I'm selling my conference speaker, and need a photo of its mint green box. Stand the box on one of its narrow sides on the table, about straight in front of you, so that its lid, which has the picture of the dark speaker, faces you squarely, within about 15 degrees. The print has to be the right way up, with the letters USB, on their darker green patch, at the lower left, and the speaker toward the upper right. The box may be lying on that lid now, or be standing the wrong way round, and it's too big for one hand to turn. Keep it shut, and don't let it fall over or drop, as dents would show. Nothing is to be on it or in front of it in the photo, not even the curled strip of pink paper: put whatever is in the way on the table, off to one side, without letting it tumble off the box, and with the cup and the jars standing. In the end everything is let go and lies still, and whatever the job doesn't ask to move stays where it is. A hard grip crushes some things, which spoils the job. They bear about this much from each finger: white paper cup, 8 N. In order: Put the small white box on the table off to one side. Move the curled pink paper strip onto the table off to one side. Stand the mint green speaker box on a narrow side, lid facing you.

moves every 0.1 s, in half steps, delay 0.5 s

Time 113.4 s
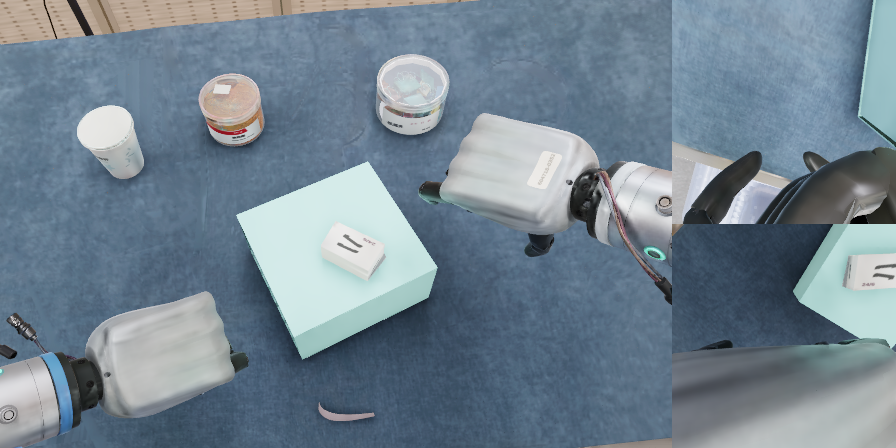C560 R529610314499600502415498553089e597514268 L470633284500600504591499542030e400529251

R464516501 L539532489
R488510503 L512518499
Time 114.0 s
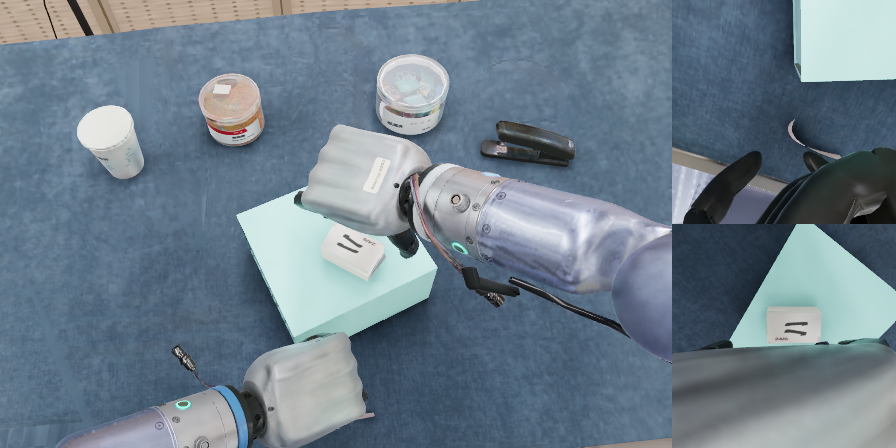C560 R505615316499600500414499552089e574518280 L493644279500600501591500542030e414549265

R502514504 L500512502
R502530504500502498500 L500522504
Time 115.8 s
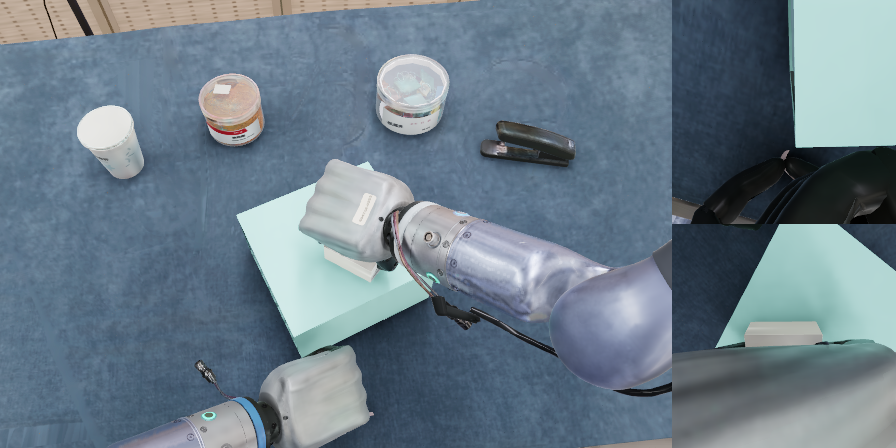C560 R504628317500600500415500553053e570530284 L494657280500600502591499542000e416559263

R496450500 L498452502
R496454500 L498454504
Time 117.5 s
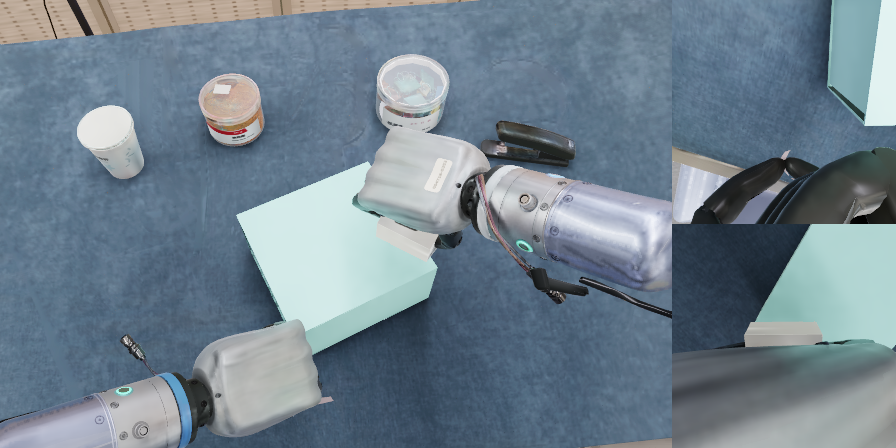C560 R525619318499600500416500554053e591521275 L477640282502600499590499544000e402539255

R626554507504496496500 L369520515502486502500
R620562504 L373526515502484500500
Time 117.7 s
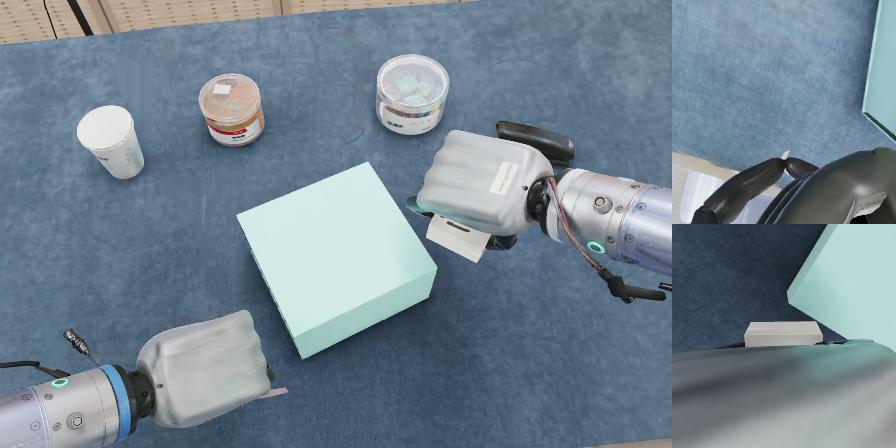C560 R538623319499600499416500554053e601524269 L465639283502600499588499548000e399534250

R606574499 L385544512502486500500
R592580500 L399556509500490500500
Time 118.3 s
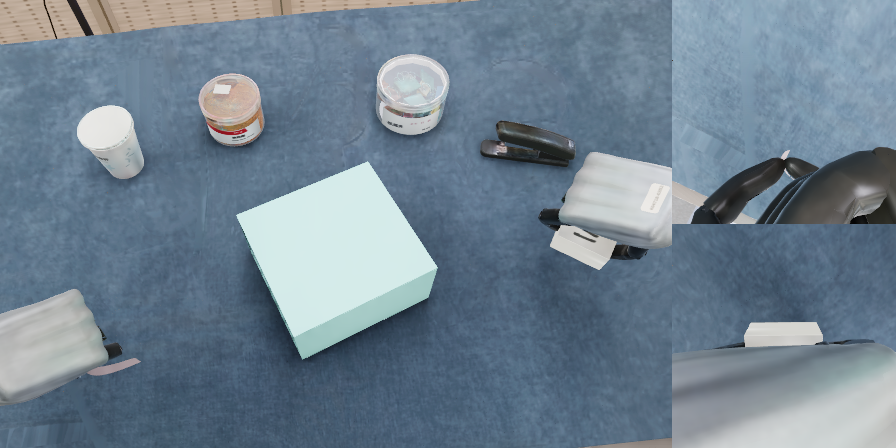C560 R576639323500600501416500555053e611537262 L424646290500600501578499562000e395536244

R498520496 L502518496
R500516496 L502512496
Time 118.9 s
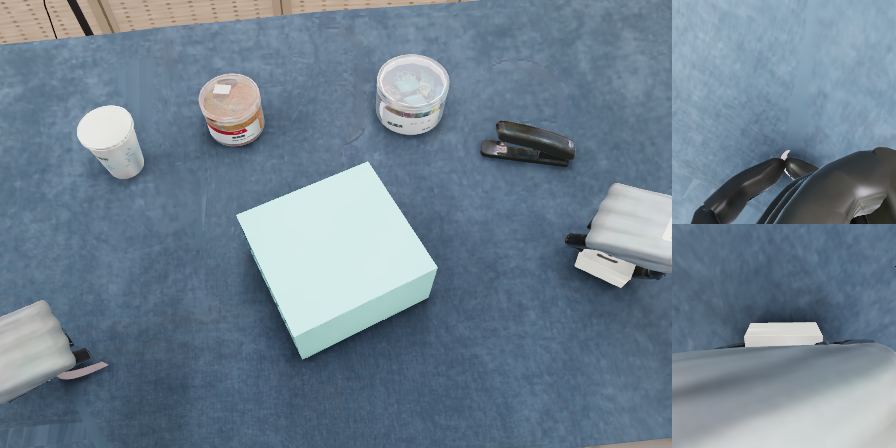C560 R583651323500600501416500554053e610551262 L416656291500600501577499563000e396548244

hold
hold
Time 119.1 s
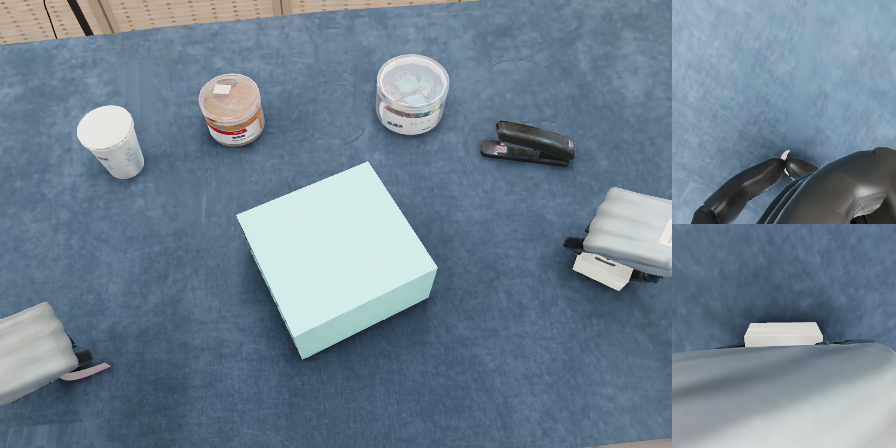C560 R583652322500600500416500554059e610551262 L416656291500600501577499564005e396548244

hold
hold
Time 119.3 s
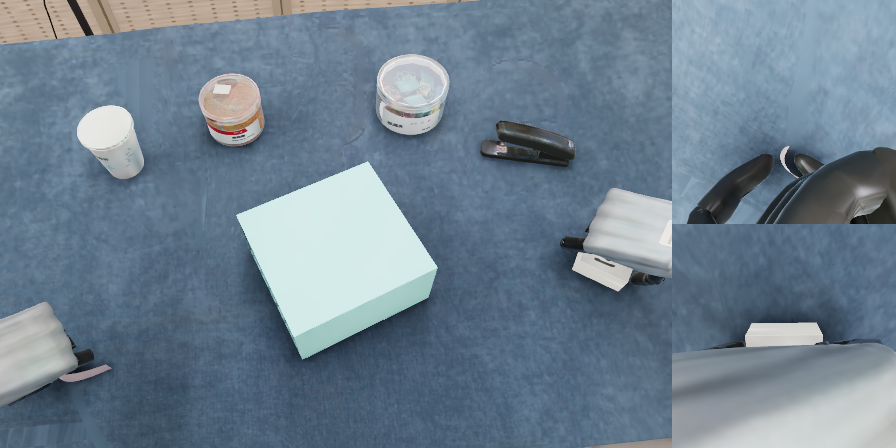C560 R583652322500600500416500554072e610551262 L416655291500600501577500564017e396548244

R498482494 L504484500498498498500
R499464488 L506468502
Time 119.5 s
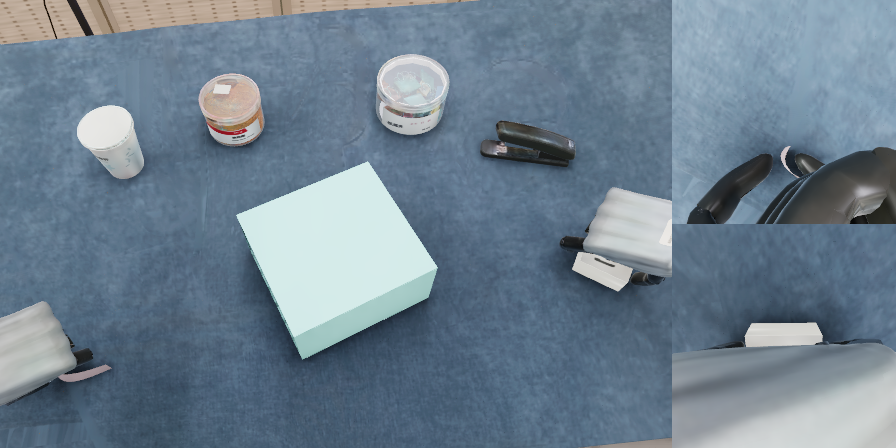C560 R583652322500600500416500554072e610551262 L416655291500600501577500564017e396547244

R490426473504496500527 L519450519493490485530
R479398456508492499527 L534442532486482475530
R454400441514486499515 L549450546484482471540
R437416429516482499500 L557466548484480469540
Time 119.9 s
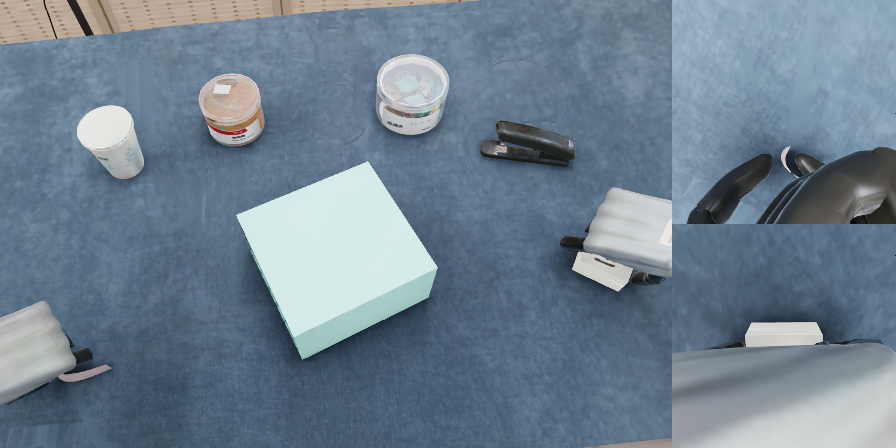C560 R583651321500600500415500553072e610549261 L417654290501600500577499564017e396546244

R413448422514480501500 L566484553484480467540
R403468425516480499500 L574492555482480467529
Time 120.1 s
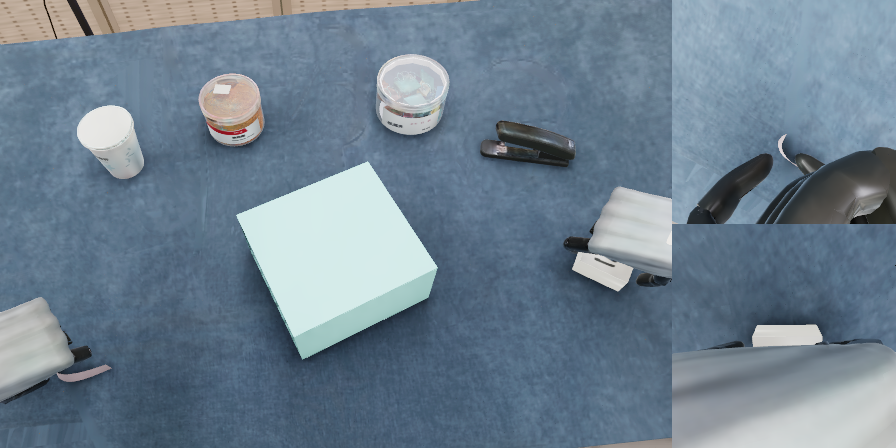C560 R582645319501600501414500552085e612542260 L418650291506600497575498567030e396542245

R391496426514482499500 L580498560482480467516
R388510432512482501500 L582502562482478467507
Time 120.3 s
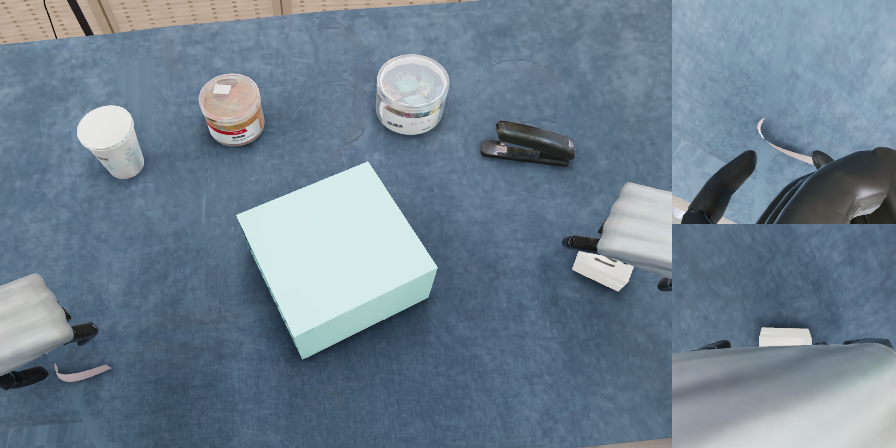C560 R577634313502600507412498547096e615533257 L423644295517598491569495572054e397540247

R382526438510484503500 L584506560482478467500
R379534446510486501500 L584508558482480467500
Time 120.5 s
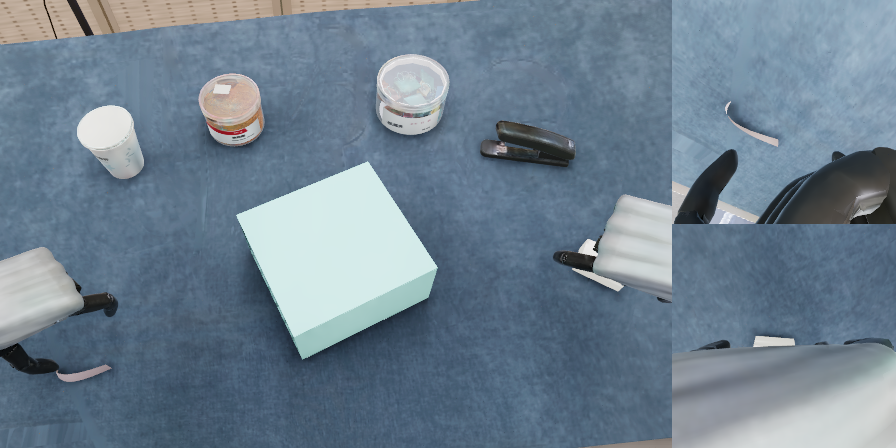C560 R568628305501599514408496539096e616528253 L430643300530594487562492578084e399541250

R377544453502492502500 L578508554482480467500
R376548461 L577508551482478467500
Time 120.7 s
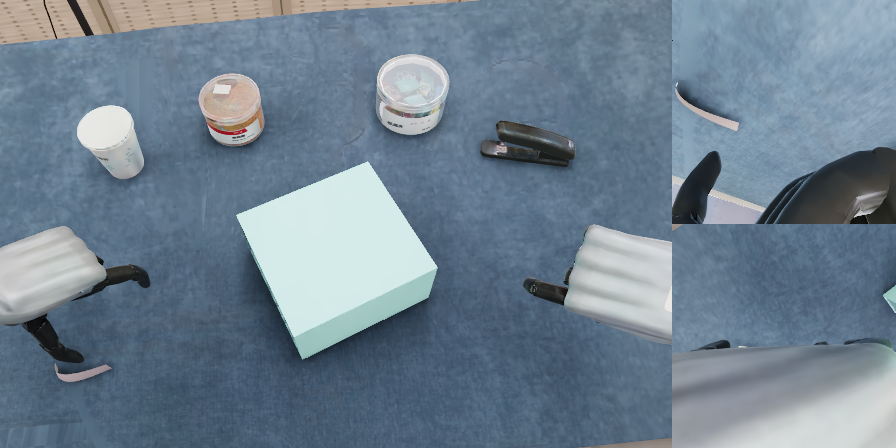C560 R557626298501598521405495531096e618530251 L438642306543589483554490583096e402544254

R385550486496502506500 L571510545484482473500
R393548507494502506500 L567512539488486477500
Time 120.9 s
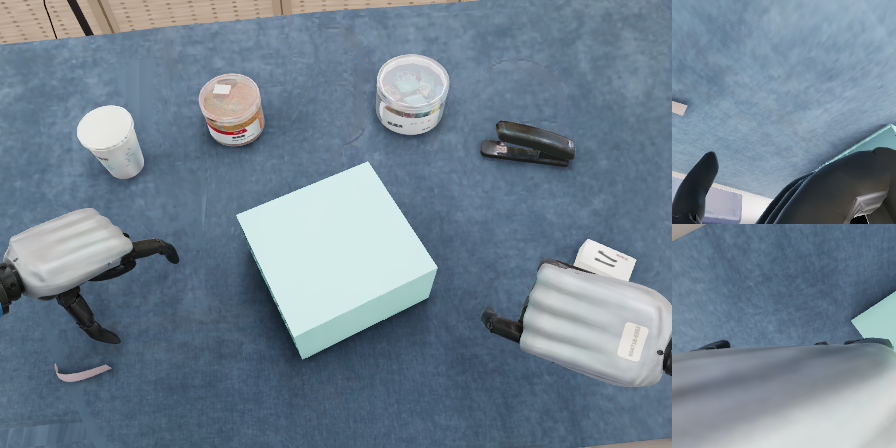C560 R546629292500596527403494524096e619538250 L446643312555581481546490588097e405549257

R434530523 L548510525493492487500
R466512524 L531508512
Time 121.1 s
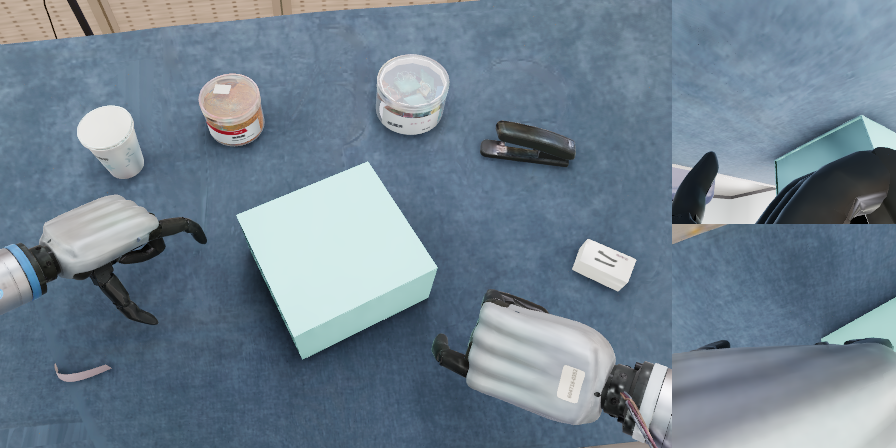C560 R530634287500595531402494519096e617553250 L456644319569570480536491593097e410556259

R491506517 L514502507
R496502506 L504500502
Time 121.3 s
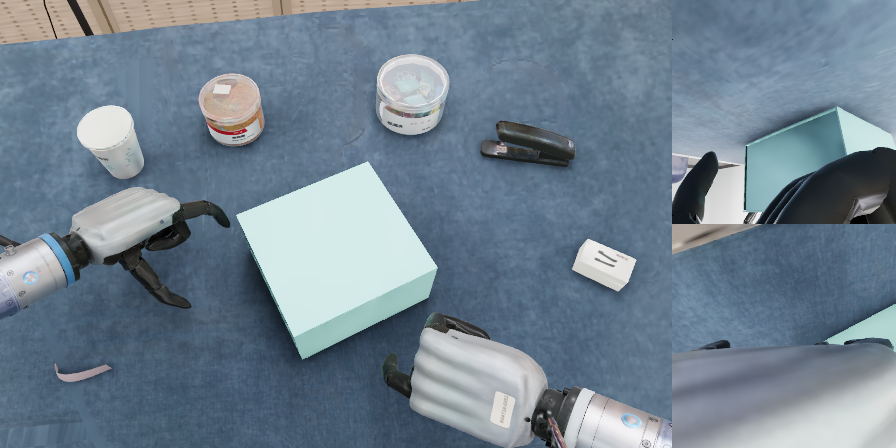C560 R519640286499595530402493519096e611564252 L463645323576562481529494595097e414560261

R498500498
hold
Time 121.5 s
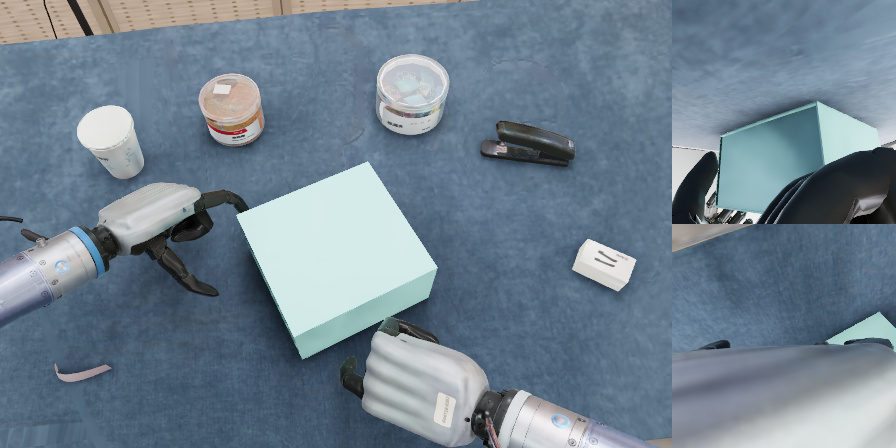C560 R513642289498596529402492520096e607568254 L468646325579559481527495596097e416563262

hold
R495500510 L507500490
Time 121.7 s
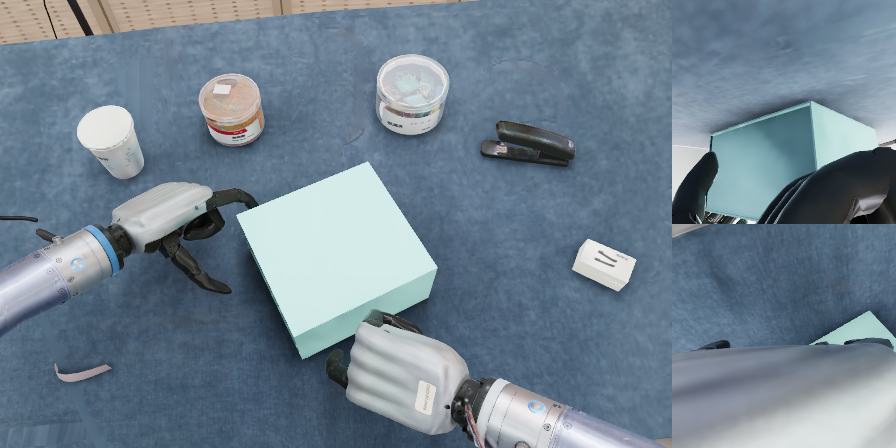C560 R513642290498596529402492520096e606569255 L469646326579559481527495596097e417563262

R492500522 L514502477
R492500526 L512500475
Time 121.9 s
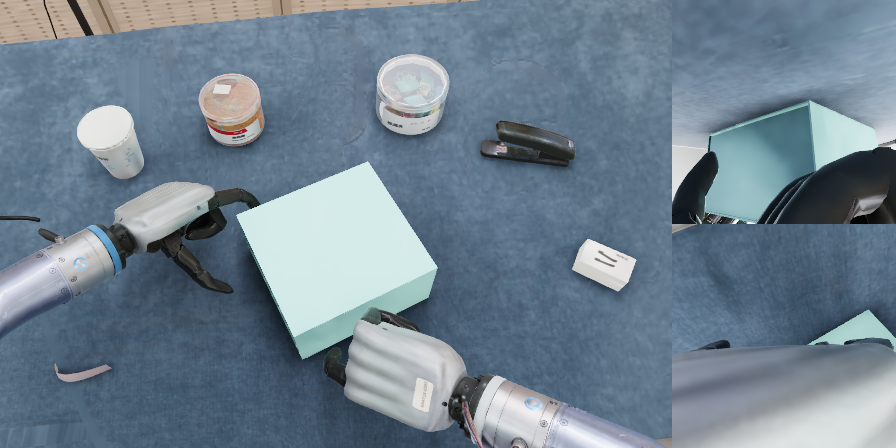C560 R513643290498596529402492520096e606569255 L469646326579558481527495596097e417563262

R491498519 L507500480
R495500510 L505500488
R497500508 L505500490
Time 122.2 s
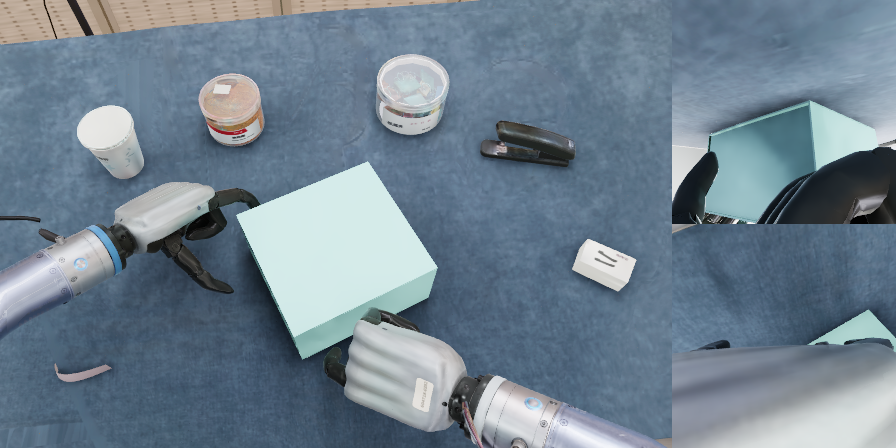C560 R512643290498596528402492520096e606569256 L470646325579559481527494596097e416563262

R501496510500500500500 L505498490500500500500
R503490510498498500500 L505496490
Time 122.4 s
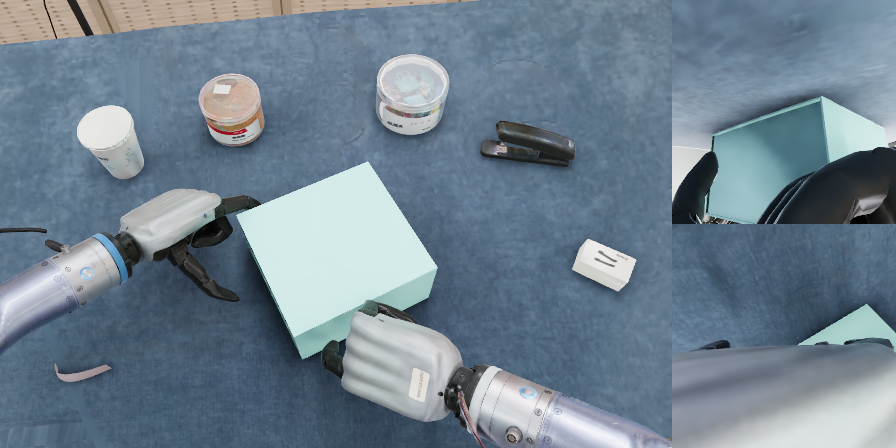C560 R511642293498596529402492520096e605569257 L471646322579559481527495596097e415562261

R513476517492496503500 L503482490502502500500
R518464525488492505500 L501468492
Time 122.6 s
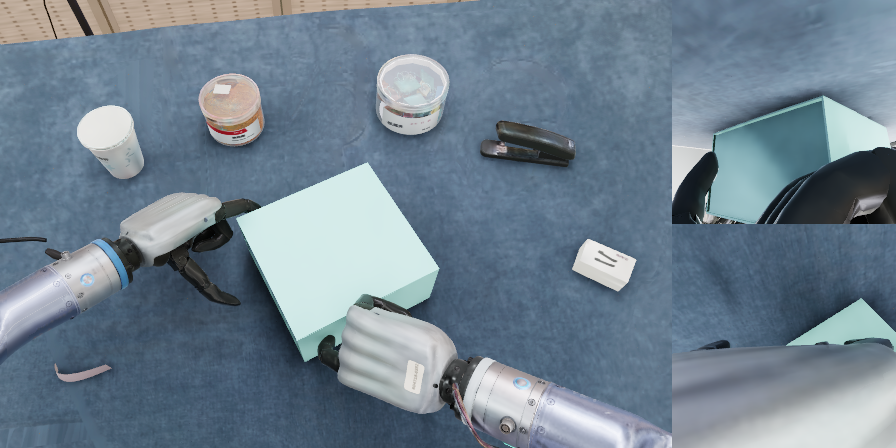C560 R511643294498596528402492519096e604568258 L471646322579559482526494596097e414561261

R518462531494490504500 L498464494
R518466529498490502500 L501468492500502502500
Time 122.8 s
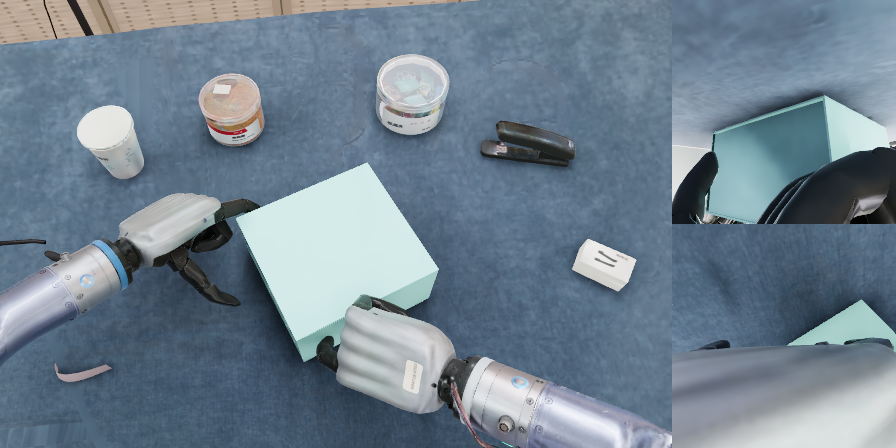C560 R510643293498596527402492519096e604568259 L471646321579559483525494597098e414561261

R518468525496492504500 L503470490
R516468527498492506500 L503468492
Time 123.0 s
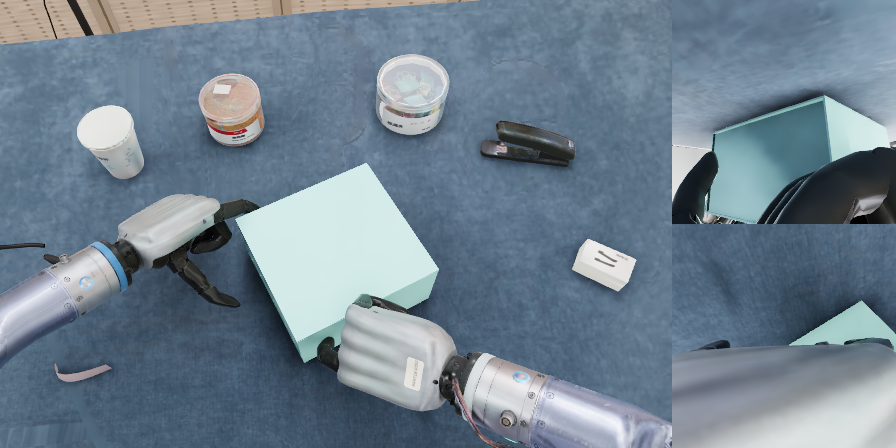C560 R511642293496598521402492518096e606564260 L471645321578560483526494596098e412559261

R514470527499494508500 L503472492496500502500
R510472523499496508500 L505472492
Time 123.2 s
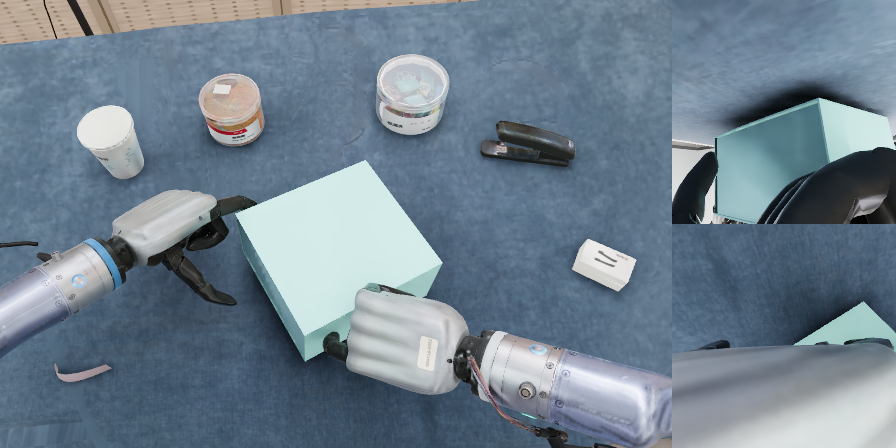C560 R513638295493598516402491516096e607559261 L470641321578560483525493596098e411556261

R505480516 L507482492
R499488512 L508494495
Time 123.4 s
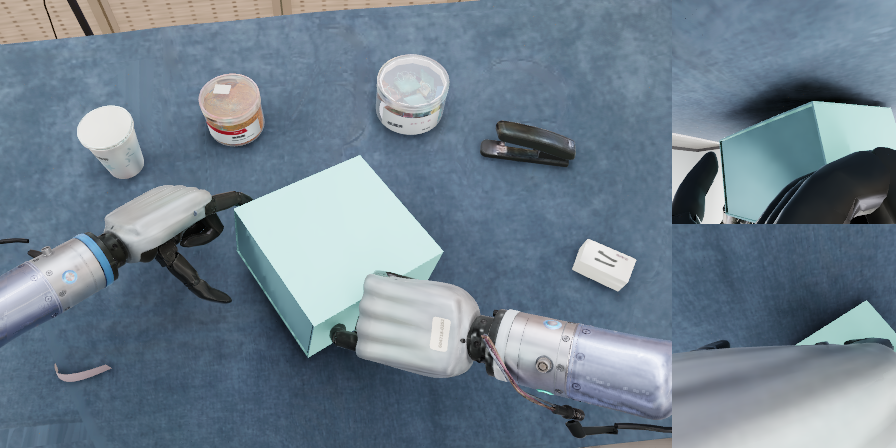C560 R515636296492599511401490514096e608553263 L470638320578561483526494596098e409552260

R497492508 L510498495
R498492506 L510498495
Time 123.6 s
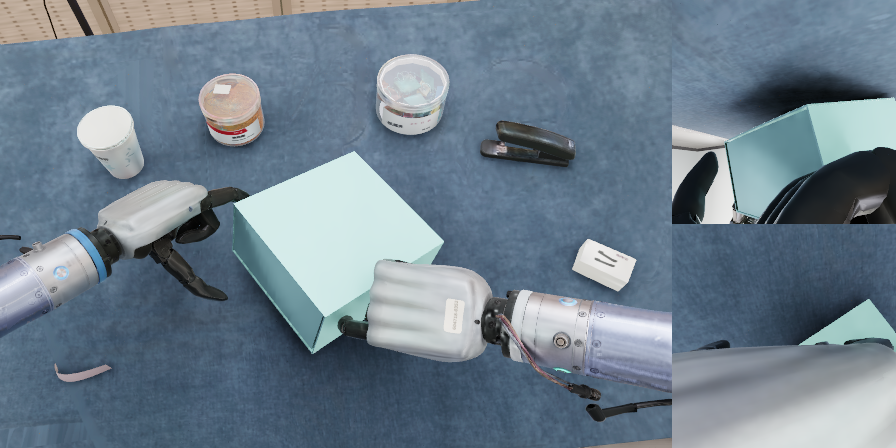C560 R517634298489599509401488512096e607548266 L469636320577561483525495597098e408549260

R498494506 L510498495
R498494506 L511498493
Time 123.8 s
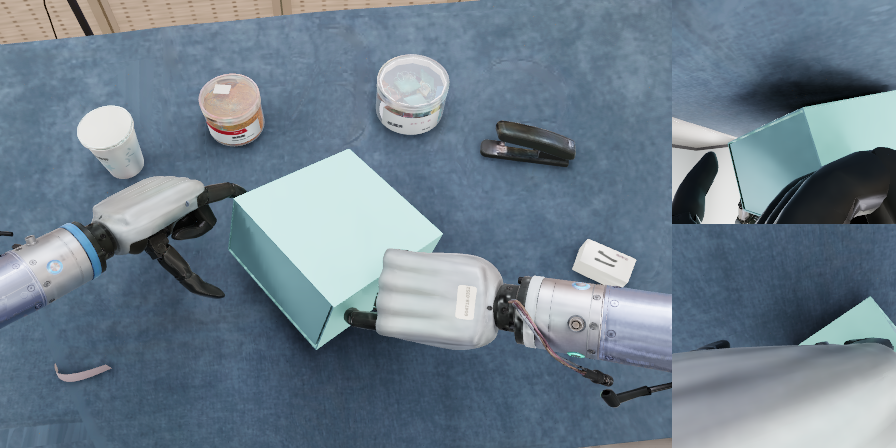C560 R518632299488599508402487511096e606545267 L469633320577562483525496597098e408546260

R498494506 L508498495
R498494506 L509498493
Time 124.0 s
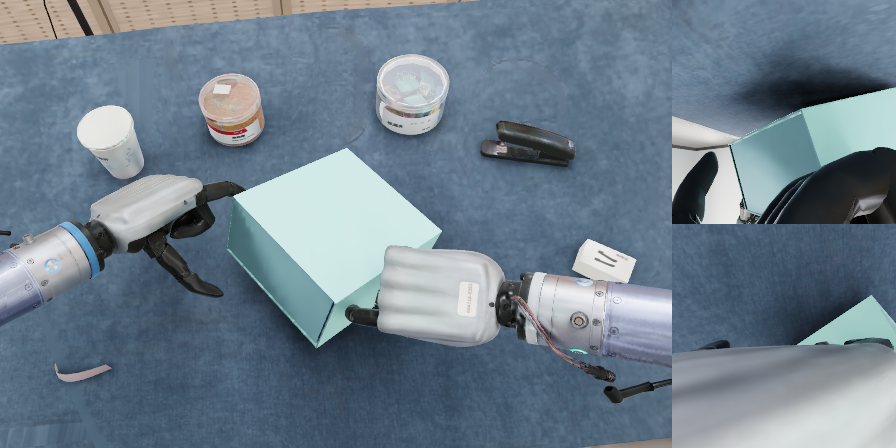C560 R518632300487599508402487511097e606545267 L469633320577562483525496597098e407546260

R498494504 L509498493
R498494504 L509500493
R498496504 L509500493
R498496504 L509500493
R498494504 L509500493
R498494504 L509500493
R498496504 L509500493
R498496504 L509500493
R503486508496500506500 L509488491496502500500
R509478515491500509500 L507474488494500502500
R518466523489502515500 L507454484490498505500
R524460526485504521500 L507444480483494507500
R524460524482514525500 L512438479477490510500
R519466517480522529500 L516440477473488512500
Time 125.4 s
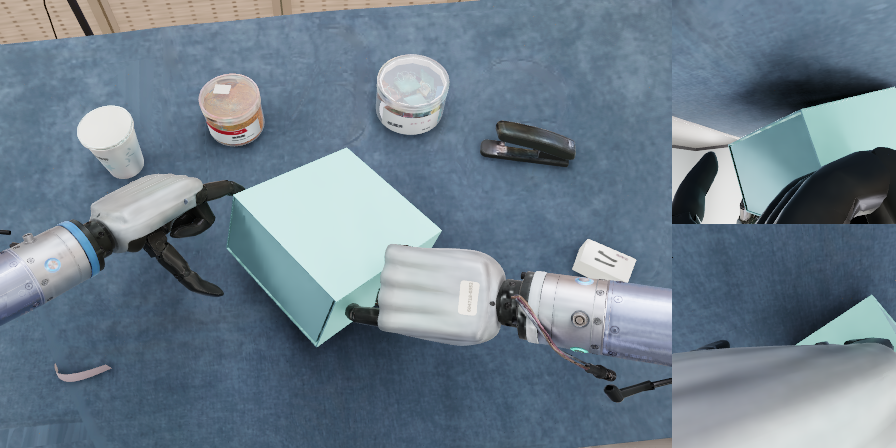C560 R518632299486599505402485512097e605544267 L469633319577562483524497597098e407544260

R516474507474532530500 L521444479471486514500
R512480503470538528500 L523450480469484518500
